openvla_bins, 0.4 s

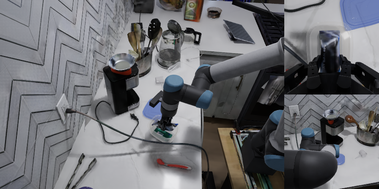R 117 147 1092, -3 68 74, 61 -57 55, 42. Camera 976, -1 -70 -71

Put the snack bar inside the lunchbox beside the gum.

127 140 141 127 128 129 5
